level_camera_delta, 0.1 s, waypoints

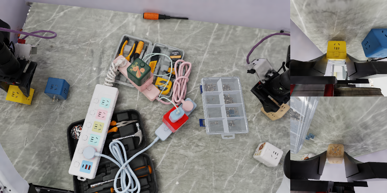R 431 744 215, -2 100 2, 73 1 68, 58. L -437 735 257, -5 98 -17, 98 2 -18, 60. Camera 787, 0 95 30, 100 0 0

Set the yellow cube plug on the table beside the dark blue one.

R499500492496500501486 L500499497498500501484
